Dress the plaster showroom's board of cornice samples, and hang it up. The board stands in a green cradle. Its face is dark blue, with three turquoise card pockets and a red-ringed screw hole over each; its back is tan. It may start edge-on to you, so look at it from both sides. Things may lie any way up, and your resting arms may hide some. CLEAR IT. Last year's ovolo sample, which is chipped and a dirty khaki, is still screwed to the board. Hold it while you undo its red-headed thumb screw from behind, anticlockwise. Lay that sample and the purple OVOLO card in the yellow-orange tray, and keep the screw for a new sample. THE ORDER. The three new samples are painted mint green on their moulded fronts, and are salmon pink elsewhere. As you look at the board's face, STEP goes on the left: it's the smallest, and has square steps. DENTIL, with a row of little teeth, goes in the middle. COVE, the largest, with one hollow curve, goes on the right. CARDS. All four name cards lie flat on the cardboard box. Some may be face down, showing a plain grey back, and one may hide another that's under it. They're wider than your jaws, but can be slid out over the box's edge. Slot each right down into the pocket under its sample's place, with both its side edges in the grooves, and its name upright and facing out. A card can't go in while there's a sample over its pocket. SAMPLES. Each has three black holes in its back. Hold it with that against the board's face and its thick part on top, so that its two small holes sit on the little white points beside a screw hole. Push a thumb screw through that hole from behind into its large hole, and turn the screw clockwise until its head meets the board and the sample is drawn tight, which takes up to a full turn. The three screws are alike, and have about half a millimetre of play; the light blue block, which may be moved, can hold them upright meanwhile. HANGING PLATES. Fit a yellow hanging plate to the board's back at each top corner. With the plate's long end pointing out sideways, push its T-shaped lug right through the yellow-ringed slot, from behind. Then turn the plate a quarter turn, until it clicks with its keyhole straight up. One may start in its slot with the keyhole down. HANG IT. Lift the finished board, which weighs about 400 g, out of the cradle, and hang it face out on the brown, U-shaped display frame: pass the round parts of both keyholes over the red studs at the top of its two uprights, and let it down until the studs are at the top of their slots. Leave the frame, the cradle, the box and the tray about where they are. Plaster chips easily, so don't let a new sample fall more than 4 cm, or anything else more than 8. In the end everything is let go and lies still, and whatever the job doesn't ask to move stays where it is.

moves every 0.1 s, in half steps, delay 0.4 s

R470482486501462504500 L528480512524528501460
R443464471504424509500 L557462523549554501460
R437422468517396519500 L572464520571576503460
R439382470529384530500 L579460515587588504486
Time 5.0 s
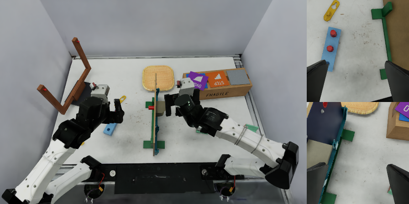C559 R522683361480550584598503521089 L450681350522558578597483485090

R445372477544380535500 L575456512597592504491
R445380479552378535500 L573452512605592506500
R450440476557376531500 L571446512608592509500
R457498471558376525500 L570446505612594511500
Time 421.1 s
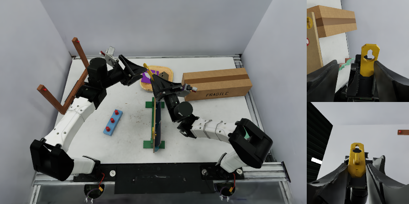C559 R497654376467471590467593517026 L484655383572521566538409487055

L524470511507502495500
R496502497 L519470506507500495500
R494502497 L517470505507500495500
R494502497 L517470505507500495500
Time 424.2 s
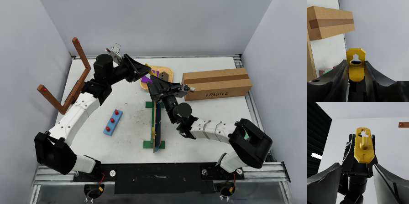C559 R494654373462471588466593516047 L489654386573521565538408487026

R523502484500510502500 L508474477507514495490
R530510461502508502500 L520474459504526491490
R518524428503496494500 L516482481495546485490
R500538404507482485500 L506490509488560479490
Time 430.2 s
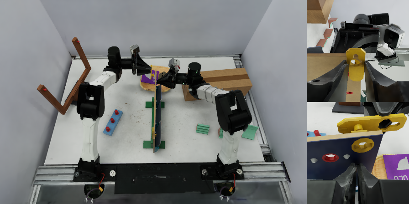C559 R499695400402507519519501598000 L492687413600504502504400499026

L499512504
L499512504
L499510504
L500510502
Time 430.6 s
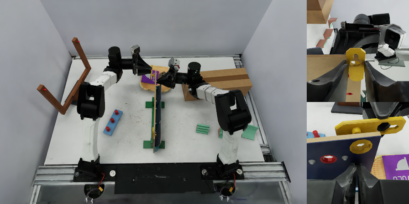C559 R499695401402507520520501598000 L493687413600504502504400499026

L500510502
L500510502
L500508502
L500508502
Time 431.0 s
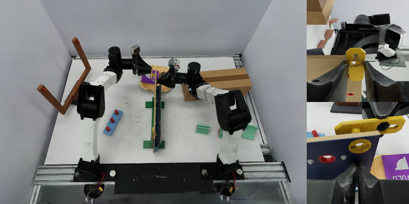C559 R499696401402507520520501598000 L493687413600504502504400498026

L500506502
L500506502
L500506502
L500506502
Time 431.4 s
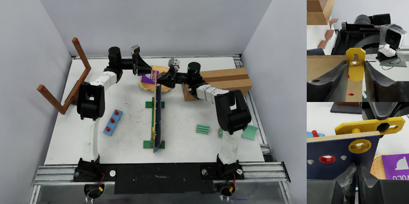C559 R499696401402507520520501598000 L493687413600504503504400498026

L500504502
L500504502
L500504502
L500504502
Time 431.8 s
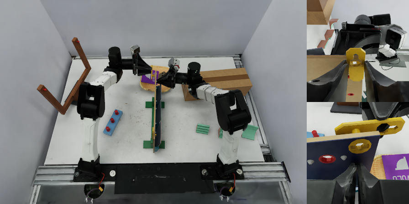C559 R499696401402507520520501598000 L493687413600504503504400499026

L500504502
L500504502
L500504502
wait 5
L504496501
L508496502
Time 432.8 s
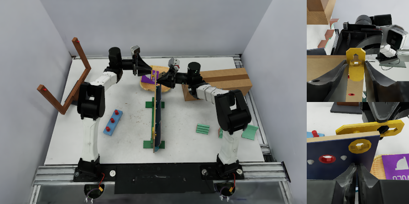C559 R499696401402507520520501598000 L493688413600504503504400499026

L512496500
L516496501
L520496500
L523494498
L523492498
L527494497
L525494497
L521496498
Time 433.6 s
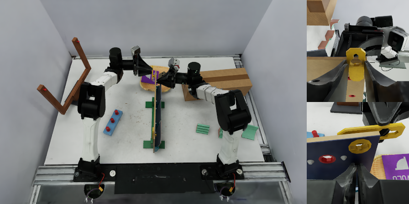C559 R499696401402507520520501598000 L493689413600505503505400500026

L515496499
L513496498
L511496498
L511496498
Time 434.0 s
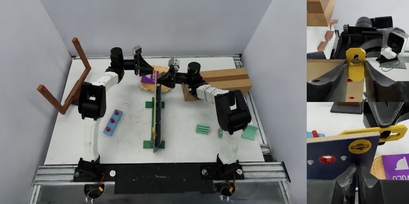C559 R499696401402507520520501598000 L495688413600505503505400500026

L511496498
L506496499
L504496499
L504496499
L502496498
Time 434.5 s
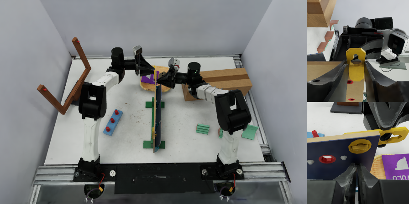C559 R499696401402507520520501598000 L496688413600505503505400499026

L502496498
L502496498
L502496498
L502498498
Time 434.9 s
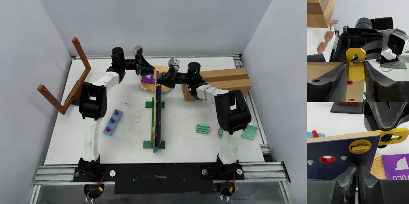C559 R499696401402507520520501598000 L496688413600504503504400499026

L502496498
L502496498
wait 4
L502494498522502500490
L504492499542504502490
L505486497555504500490
L505484497561502502490
L503482494561500500490
L503482493565500498490
L503482493569500499490
L504480491574498498490
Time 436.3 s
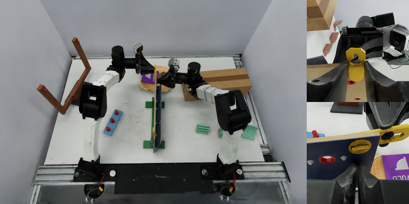C559 R499696401402507520520501598000 L497687413600504501504401486026

L502480488576498498490
L503480486576498498490
L503482486574498498490
L503482486572498497490
